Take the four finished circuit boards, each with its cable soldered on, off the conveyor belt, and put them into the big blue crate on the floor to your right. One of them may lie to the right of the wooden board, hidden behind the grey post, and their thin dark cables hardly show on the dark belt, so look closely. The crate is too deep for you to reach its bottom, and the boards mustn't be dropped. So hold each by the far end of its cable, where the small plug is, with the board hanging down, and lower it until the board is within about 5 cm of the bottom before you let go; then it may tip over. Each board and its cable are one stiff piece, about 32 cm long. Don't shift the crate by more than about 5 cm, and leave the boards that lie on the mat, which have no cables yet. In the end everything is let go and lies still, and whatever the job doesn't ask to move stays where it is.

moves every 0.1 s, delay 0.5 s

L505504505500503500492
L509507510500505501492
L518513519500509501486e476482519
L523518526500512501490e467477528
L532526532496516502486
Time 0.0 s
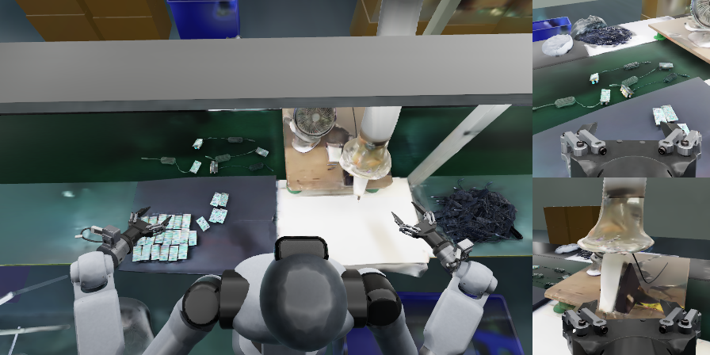C563 R623734339459525588591501543090e606737202 L404734336529557577593503462090e409704193

L537528538495517503490
L541527543494517504486
L541526545492517505490
L542525545491517506486
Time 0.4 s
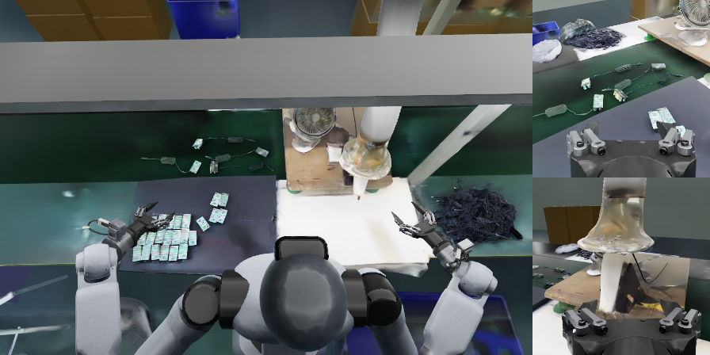C563 R623734339459525588591501543090e606737202 L409737342536557574588505453077e402701199

L542526544491516507491
L543526543491515510494
L543526543490514511500
L545523542490513513500
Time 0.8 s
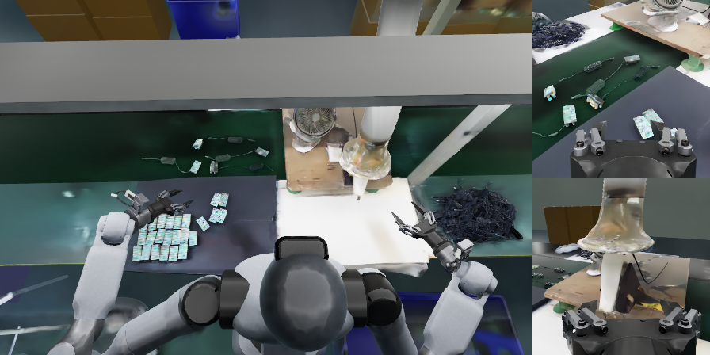C563 R623734339459525588591501543090e606737202 L424748359550564559574504433061e385693224

L545523541490512516500
L548520540491511517500
L548520540491510519500
L543518535493508519500
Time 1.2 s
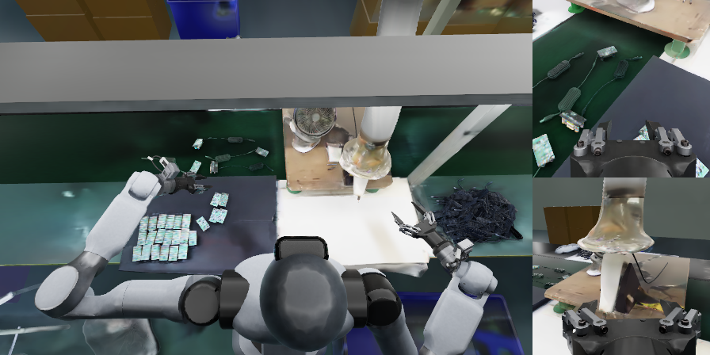C563 R623734339459525588591501543090e606737202 L442758377553576537556501417050e378682264

L540515532495506517500
L531513526496504515500e569478547
L526511522498503513500e566477536
L513506518500502511500
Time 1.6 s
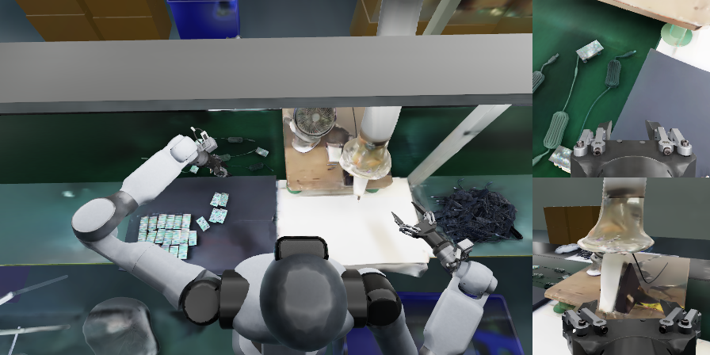C563 R623734339459525588591501543090e606737202 L461766394539591516541498409049e391673305

L510504513500501507500
L504503507499500503500
L500502502e509495502
L497501501e503495500
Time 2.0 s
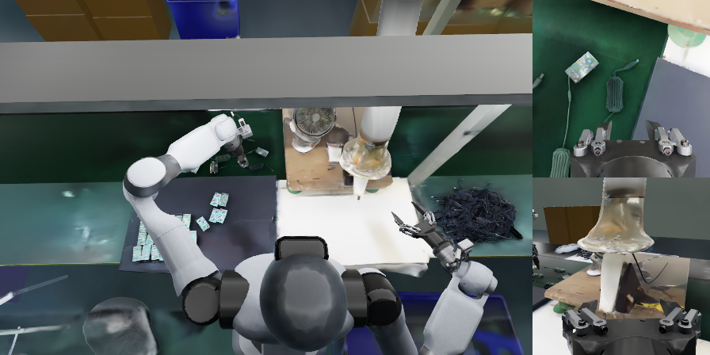C563 R623734339459525588591501543090e606737202 L478772406519598505533498406049e417667330

L498499501
L500499501
hold
hold
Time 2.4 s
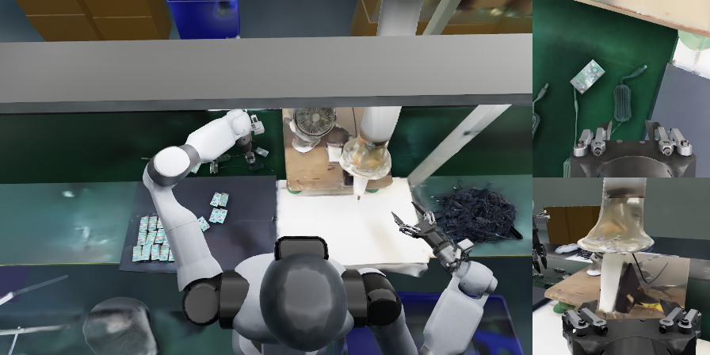C563 R623734339459525588591501543090e606737202 L482774410511599503531500405049e430663337

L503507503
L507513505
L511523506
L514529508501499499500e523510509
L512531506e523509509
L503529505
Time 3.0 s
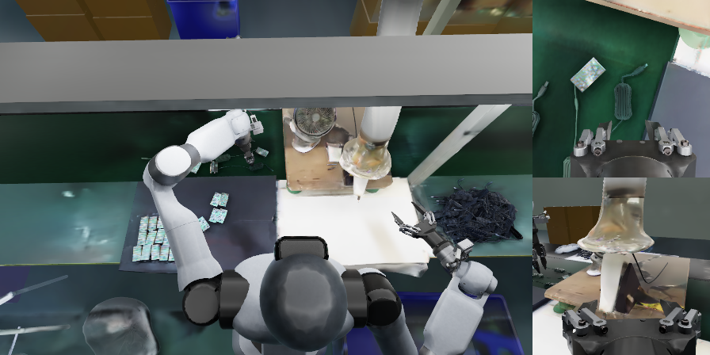C563 R623734339459525588591501543090e606737202 L481774410511599503531500405049e431663337

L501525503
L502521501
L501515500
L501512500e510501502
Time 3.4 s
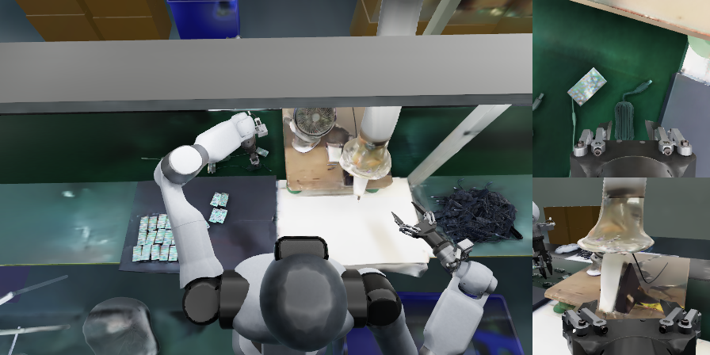C563 R623734339459525588591501543090e606737202 L487783413512599504532500405049e436667340

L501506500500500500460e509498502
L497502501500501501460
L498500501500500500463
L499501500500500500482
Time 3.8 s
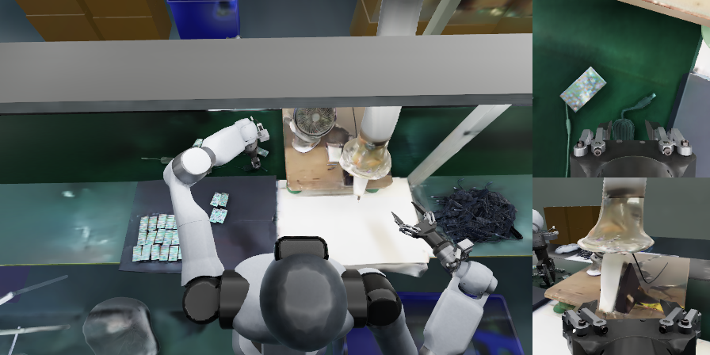C563 R623734339459525588591501543090e606737202 L487792414511599505532501405049e441672342

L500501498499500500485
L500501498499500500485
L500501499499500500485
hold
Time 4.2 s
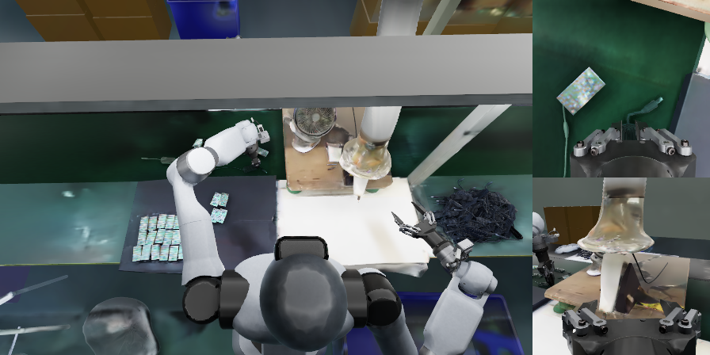C563 R623734339459525588591501543090e606737202 L488794415512599505532501405018e443672343

hold
hold
hold
L500501499500500500531
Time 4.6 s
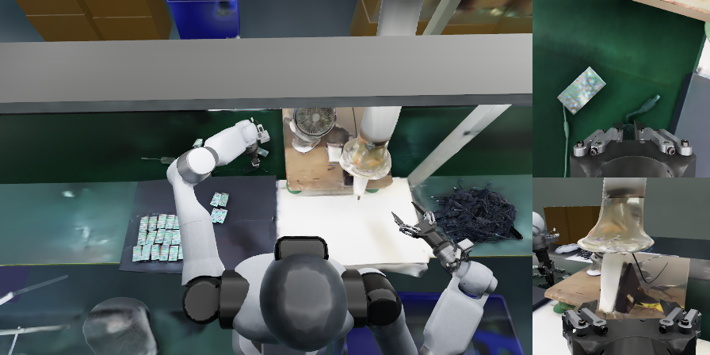C563 R623734339459525588591501543090e606737202 L488794415512599504532500405016e443672343

L500501499500500500531
L500500500500500500526
L499498502501500500508
L499498502
L499498501
L500499502
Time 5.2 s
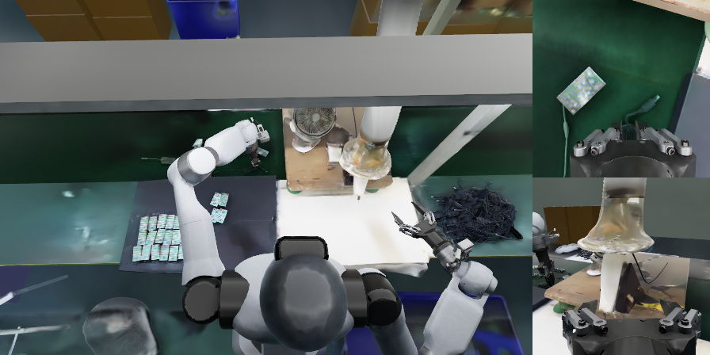C563 R623734339459525588591501543090e606737202 L488795414512599504532500405029e443672343

hold
L494497498500497500500
L489495495500495501500
L485497494499495501500
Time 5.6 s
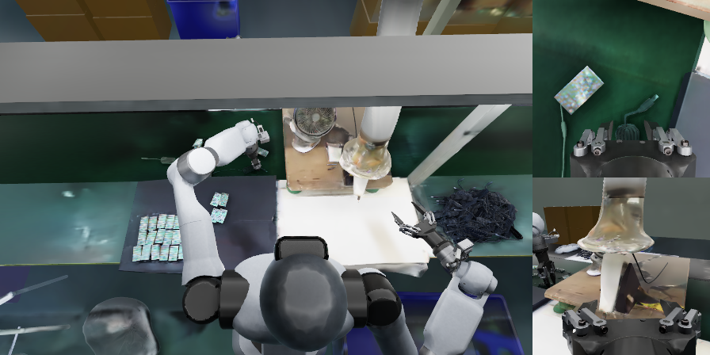C563 R623734339459525588591501543090e606737202 L488795414512599504532500405046e443672343

L486501493499495500500
L488503494500495501500e500490498
L491503495500497501500e506488499
L494501498500500501460
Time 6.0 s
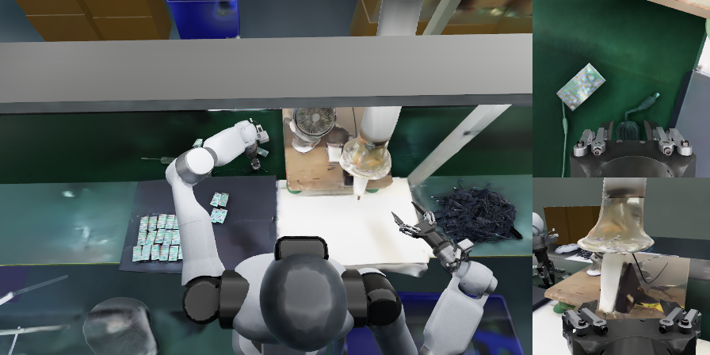C563 R623734339459525588591501543090e606737202 L486794414511599504534500406046e442672343

L496501499500500501460
L500500500500500500466
L500500500500499500477
L500500500500499500477
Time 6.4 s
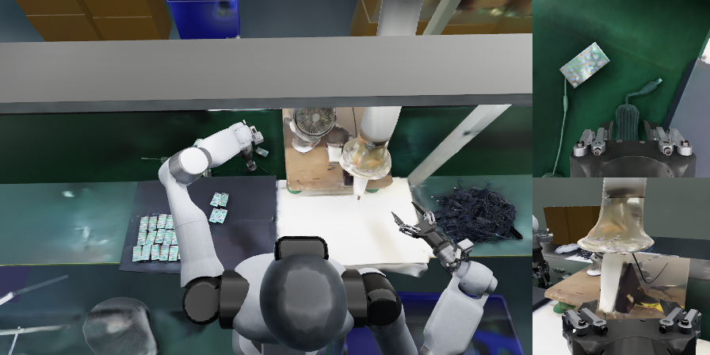C563 R623734339459525588591501543090e606737202 L481794411510599505541500409046e439669341

L500500499499500500477
hold
hold
hold
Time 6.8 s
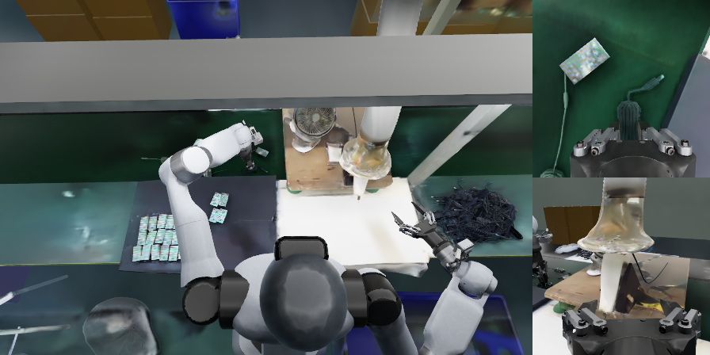C563 R623734339459525588591501543090e606737202 L480795411510599505541500409024e440667341

hold
L500494500
L500486500
L500472499
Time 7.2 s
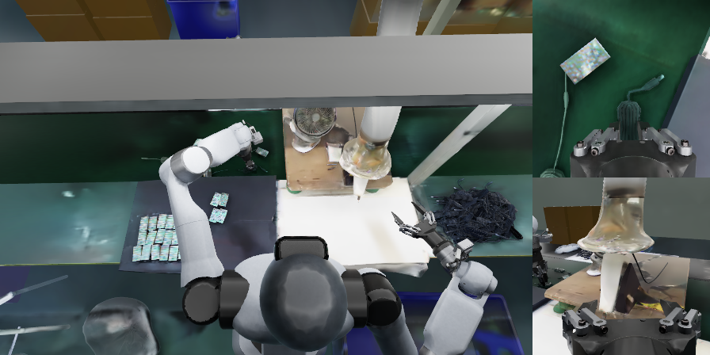C563 R623734339459525588591501543090e606737202 L480794411510599504541500409024e440667341

Re503492495 L500463497e502467492
Re504491495 L506453489500502498490e501457487
L511447480499505497490
R494498501501497499491 L521449468498506494490
R489496501503495497491 L527454461497506493490
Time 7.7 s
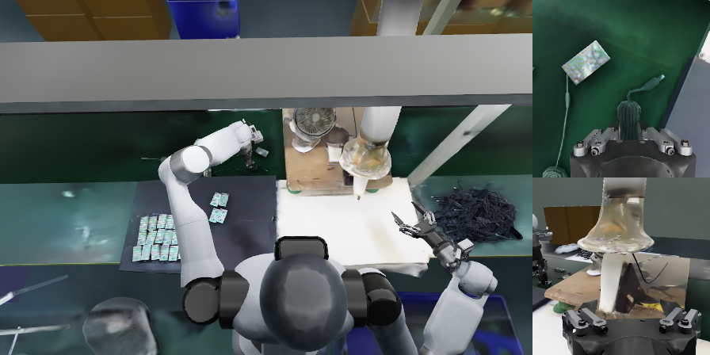C563 R623734339459525588591501543090e606737202 L480791411510599504541500409024e440664341

R480493500505490494484 L534461456496505491490e496464479
R472491500507486493489e513490500 L537465455495504489490e499467480
R464488501509482491484e520487502 L534471454495504490490
R459488499510480490489 L536473452494503489490
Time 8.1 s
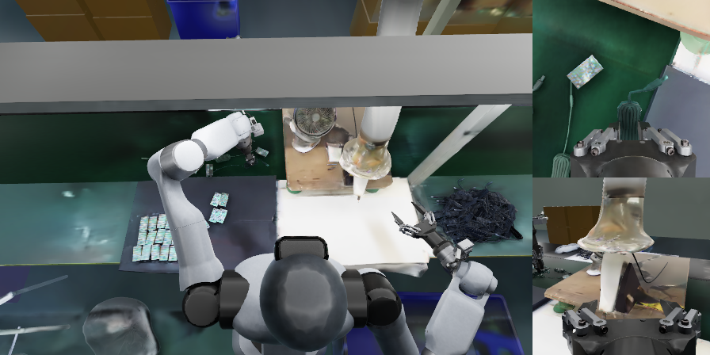C563 R623734339458525587590500543089e607735201 L483772406513599503538498407024e439649335

R456486499511478489484 L539473452494503487490
R454485499512477488489e530483511 L539473452494503486490e495482484
R454484498512477488484e534477512 L539474451494503486490e498482485
R454487497511477489489 L535477451494503488490
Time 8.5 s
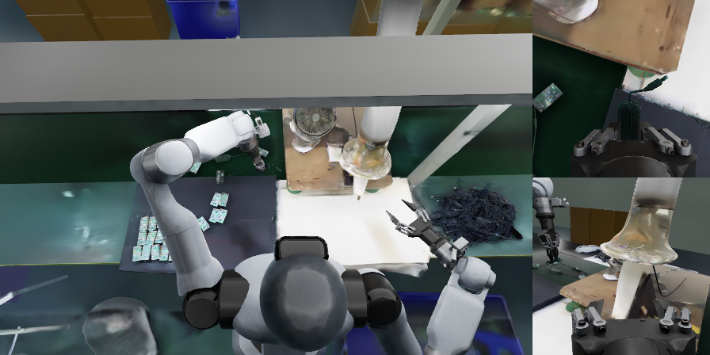C563 R614731339446521582581488557071e611734203 L498757389527596497531488406024e436637327

R455487496512477490493 L536478451494503487490
R456485495513477490500e535474522 L537477451494503486490
R459486494512479492500e536466521 L533479455495503487490
R461490493509481493500 L529481459495502488490e493499495
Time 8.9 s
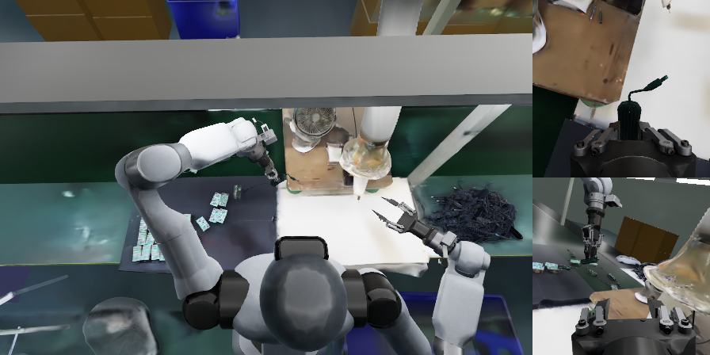C563 R596725338426519564556464575053e621730208 L515746370545588487524474407024e431632321

R467492494507484494500 L524484467496502490490e496499497
R471491494506486495500e522475520 L518488473497502493490
R478494495504490497500e517475513 L514490481498501495490
R484496496503493499500 L511493485498501496490
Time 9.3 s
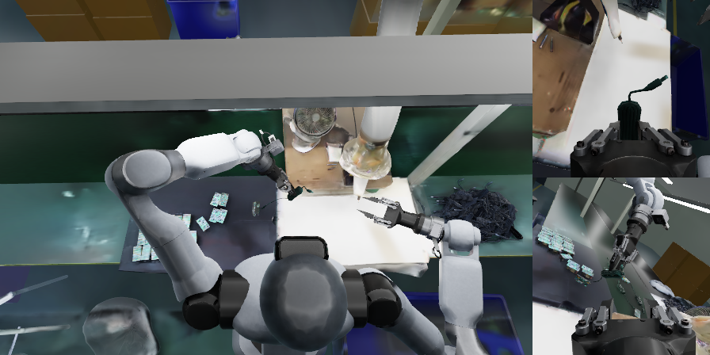C563 R579719335412521541523443579044e634723218 L530738351560577479516463408024e428630318

R491497498502497500500 L506496493499501497490
R495498499 L502498498
R498498499 L501498500
R499498500 L501498500
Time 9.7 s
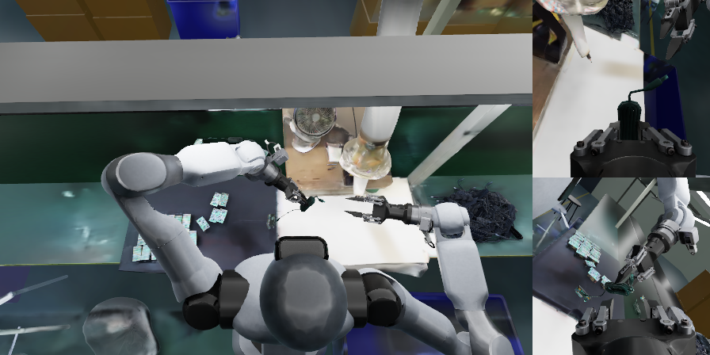C563 R566716333407526524501434575044e643714227 L539732339569568474509457410024e426630317

R499498500 L501498500
L501498500
hold
hold
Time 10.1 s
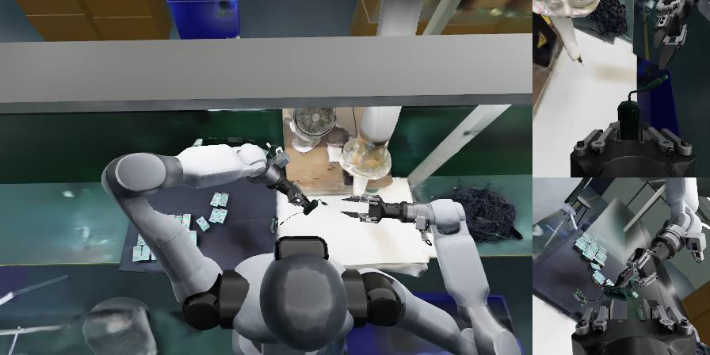C563 R564716332406527521497432573044e645711229 L541732337570566473507455411024e425631317

hold
R492499501498499500500
R484498503495499499500
R474500503494498499495
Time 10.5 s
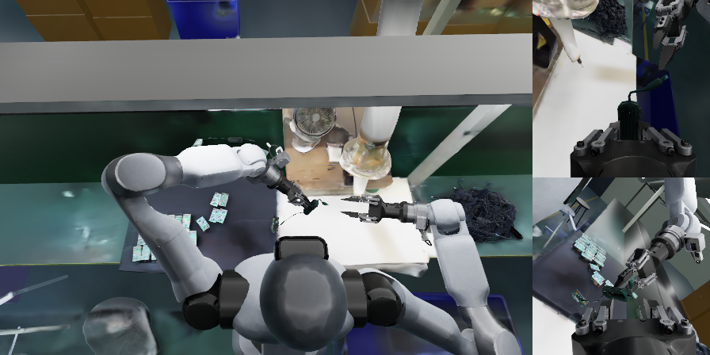C563 R563715332406527521497432573044e645710229 L542731336570565472507455411024e425631317

R469501504494497499495
R472505503496498499493e511480518
R476506502498499499495
R483507500499499499493
R487506500500499500495
R493504500500500500465
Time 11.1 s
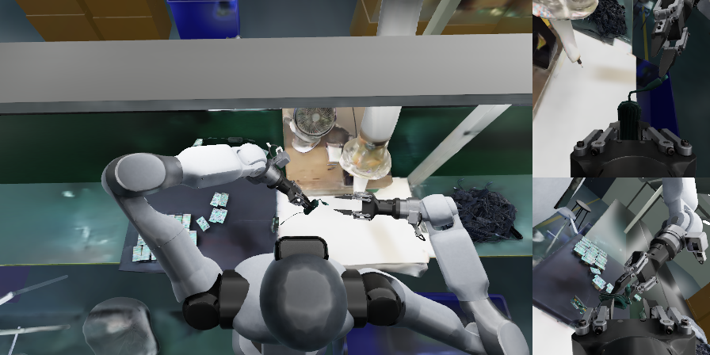C563 R556714333406528518496437577042e648706234 L542731336571565472506455411024e425631317

R497502499499500500467
R500501500499500500479
R500501500500500500493
R500501500500500500493
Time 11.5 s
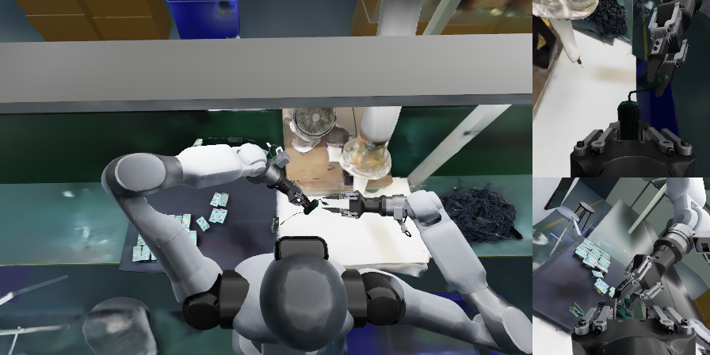C563 R547716334406530517495439579034e651701239 L542731337571565472506455411024e425631317

R500501500500500500493
hold
hold
hold
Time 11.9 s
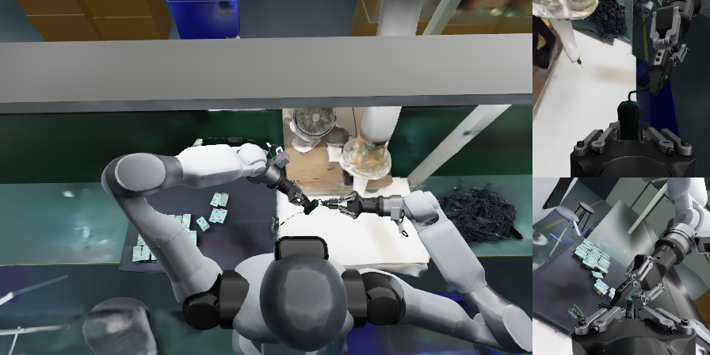C563 R546716334406529516495439579008e651700240 L542731337571565472506455411024e425631317

hold
L500500500500499500517
L500500500500499500517
L499500500500500500514
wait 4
R504498497498502501493 L496498502500500500510
R509498494496505502493 L493495503501500500510
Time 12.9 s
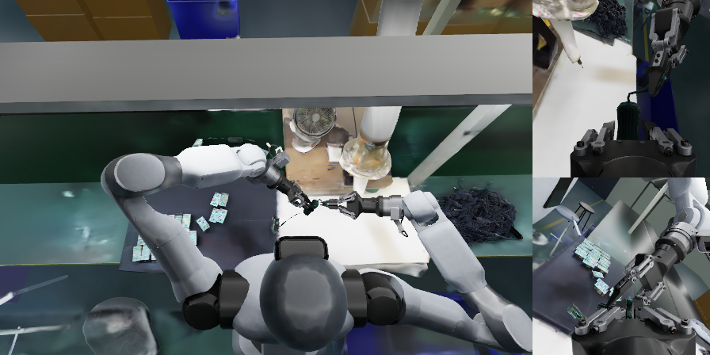C563 R546717334406530516494439579008e651700239 L542731336571565473507455411039e425631317

R516497490493509504493 L487490507502501501506
R520495487490512505493 L483487508502502501500
R527495483487516506493 L480492515507504501500
R531495479486518507493 L477498518511507501500
R533496478484520507493 L480505518513509501500
R533497478483521506493e454493445 L483512519515511502500
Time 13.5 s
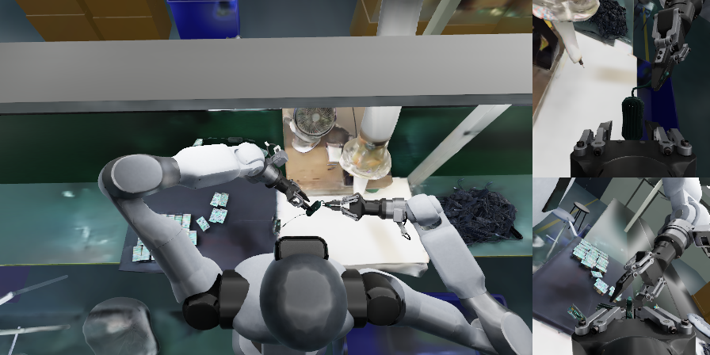C563 R549716333406529520500443582008e648704233 L540730337571566473506456410048e423630315

R533498477483521505493e455481449 L484515517516512502500
R533501476482520504493 L485516517516512502500
R532502476481520504493 L484517517516512503500
R532502476481521503493 L484517518516512503500
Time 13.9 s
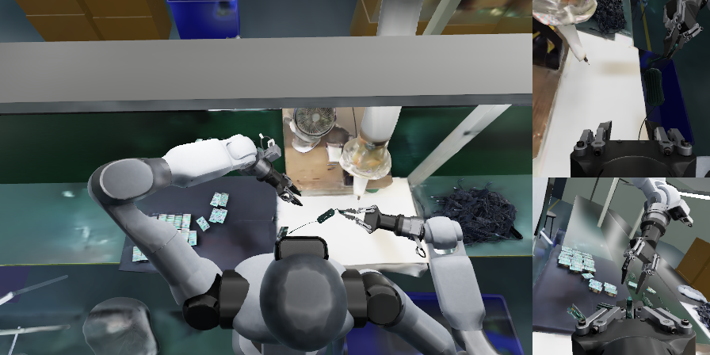C563 R561715326411526536525462589008e635712212 L531728342567570475499467406049e420629312

R533504474482520502493e455455468 L485516518516513503500e497505503
R534506473482520502493e456443473 L485516518516513503500e496506503
R538511469479521502493 L486514518515513501500
R540513466479521501493 L485515518514514502500
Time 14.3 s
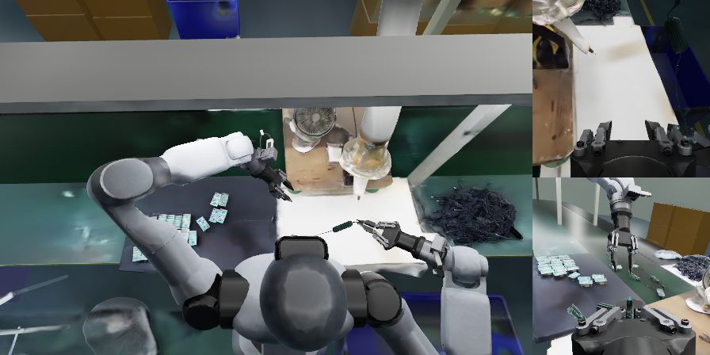C563 R575714317422532554553489584008e616707191 L524734350560578481482490402049e420629312

R543518461481520501493e462447493 L483517519514514503500
R545523458481519501493e468446498 L484516519514514503500
R545529456482517502493 L483516519514514504500
R543533457485515502493 L483516520514514504500
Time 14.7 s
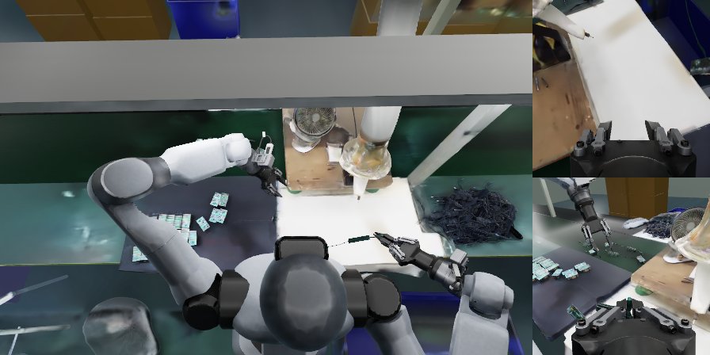C563 R589716306438546564576512564008e599690179 L517741357553584490463512408049e420630312

R539538458488514502493 L483515519513515503500
R536541459489512502493 L482515519512515503500
R533546462491511501493 L482515521512515504500
R532549464492511501493 L482514521512515504500
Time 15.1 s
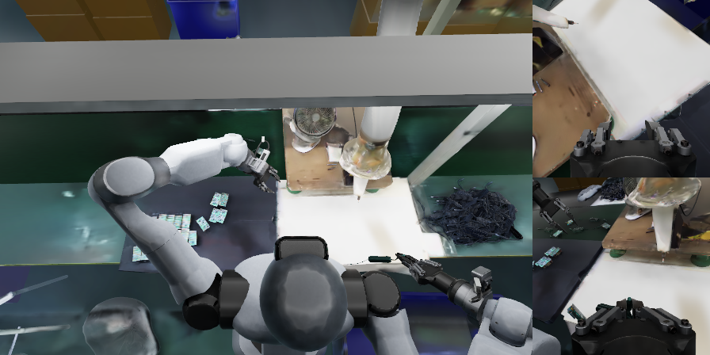C563 R607724291456564563590526536008e584672175 L509747365547588498443528423049e419631313

R528552467493510500493 L482513521511516504500e492513505
R526555469493509499493 L481513521511516504500e490516505
R523556472494509498493 L483512523511516502500
R523557473494510497493 L483511522510517503500
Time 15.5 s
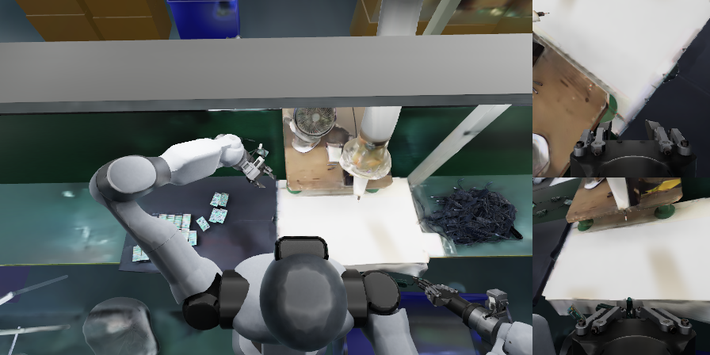C563 R623740275467574558594532513008e582668176 L502753373542591505426538445049e419633314

R521559474495510497493 L481512524509517504500
R520560475495509496493 L481511524509517504500
R519560476495509495493e505521500 L480510524508517504500
R518560477496509494493e505520501 L481509524507517504500
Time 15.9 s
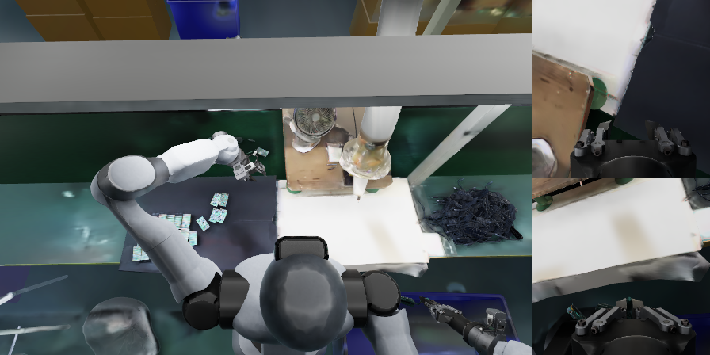C563 R636761262476581554595530497008e583672175 L493759382538592511412539472049e417637316

R516561475495509494493 L481509525507518504500
R516562475495509494493 L481508524507518504500
R516561476495509493493 L480507524506518504500e511504510
R515562475495510493493e503529504 L480507524505518504500e518500512
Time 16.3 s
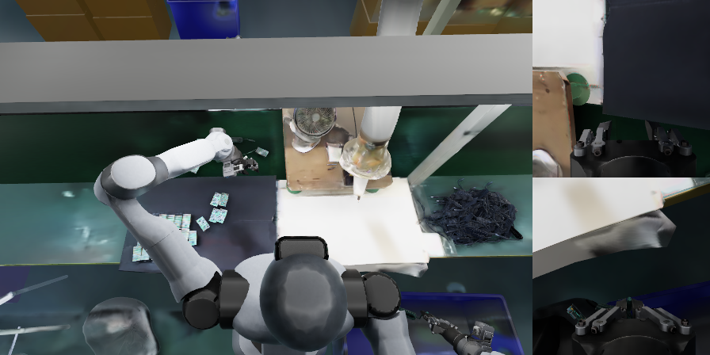C563 R646786251490586550596522481008e584682174 L485764390535593514406535502049e415642319

R513563476495510493493e506528506 L477507524505519506500
R510564475494509494493 L477508524504519505500
R508564477494509494493 L479507525504519505500e528502516
R509564477494509494493 L479506525504518506500e533500517
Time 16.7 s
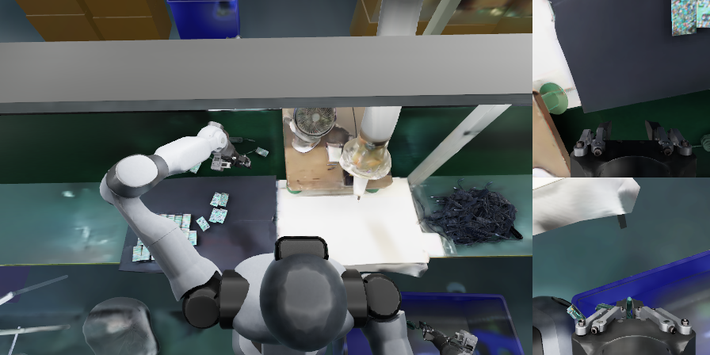C563 R654810242505590544594510467008e585693175 L477767399532594513409527532049e415648322

R506565478494509494493e507539515 L476505524504519507500
R506566479494509494493e510539519 L476506524504519506500
R504565481493508495493 L477506524503519506500
R504563482493508495493 L479505523503519507500e523518515
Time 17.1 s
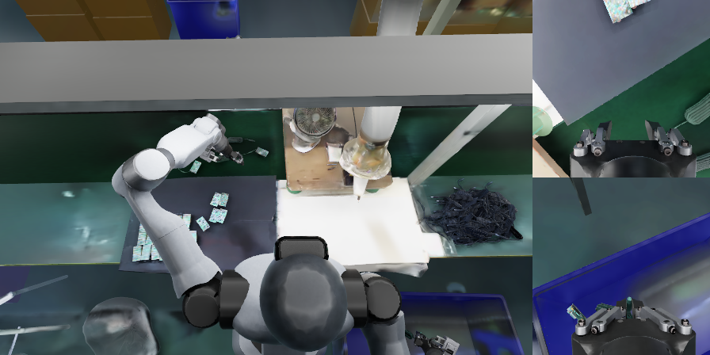C563 R661836232522591535589497454008e585707178 L468770407530595510421519558049e421650327

R504558485494507495493 L481504523503517507500
R502555485493507496493 L482504520502516506500
R502548486493507496493e511534532 L484504517502514505500
R502543490494507496493e512531533 L486503515502512505500
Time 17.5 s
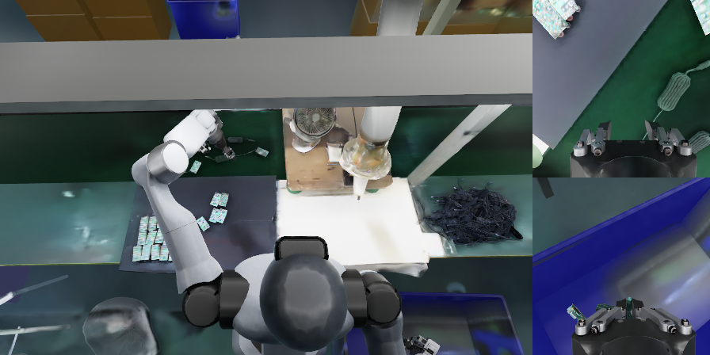C563 R665862223535591524581484444008e586724185 L459772416524597506440510580049e431653334

R501537490494506497493 L491502512501510504500
R499533491494506497493 L493502510501508503500
R501525491495505497493 L494501508501506502500
R500521494496504498493 L496501506501505502500
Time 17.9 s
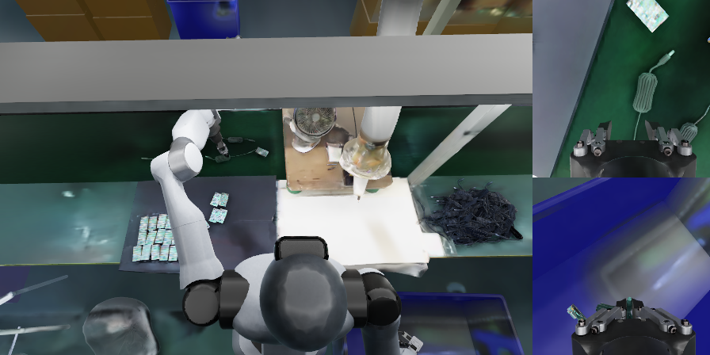C563 R666885217543589512573473437008e587741197 L451774423516599504461503592049e438660339

R502515494496503498493 L499501503501503501500
R501511496497502498493
R502505497
R502501497
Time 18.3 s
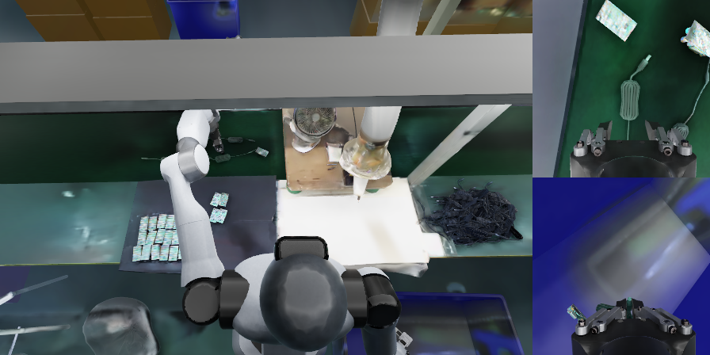C563 R667899214549587501565465433008e589753210 L447775427512599503474500597049e442666342

R504499499
R503499500
R503499501
R503499501
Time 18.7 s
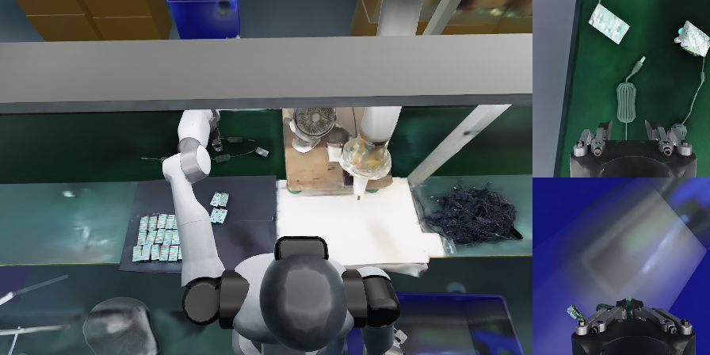C563 R666905213551586496561461432008e591758219 L446775428511599503477499597049e442667342

R502499500
hold
hold
hold
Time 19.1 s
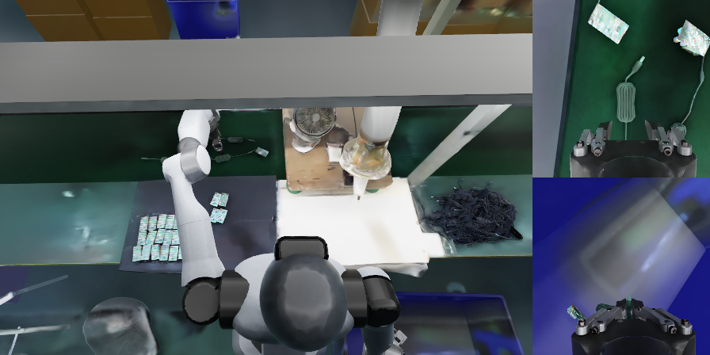C563 R666905212551586495561460432008e591759220 L446775428511599503477499597049e442667342

R500499500500500500537 L499504500500500501500
R500499500500500500537 L497509499499500502500
R500500500500500500530 L496518497499500504500
R499501500500500501511 L495524497498500504500
R498492500 L496525496498500503500
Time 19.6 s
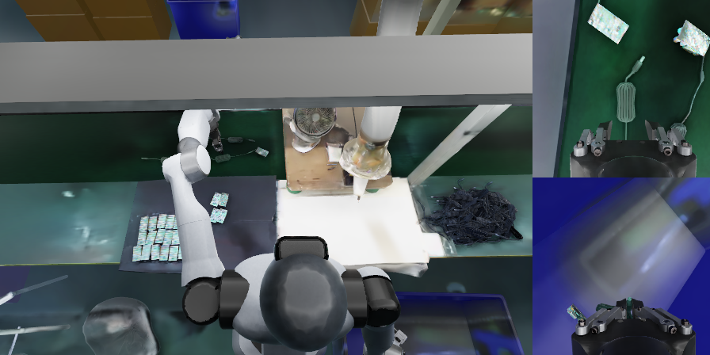C563 R667905212551586496561460432008e591759220 L446775428511599503477499597049e442667342

R497484501 L496525497499500503500
R494470501 L498522499
R491460504 L500520499
R493458506 L500516500
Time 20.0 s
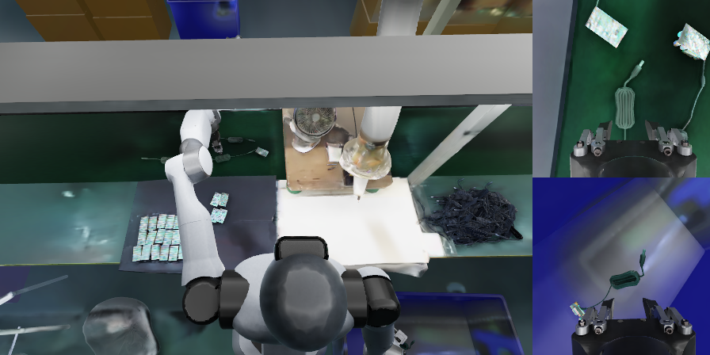C563 R667905212551586496561460432043e591758218 L445780428507600503478499597049e444670343

R494461507e494467465 L501513500
R496471506e503472475 L502510501
R496480504 L503509500
R497490504 L503505500500500500460
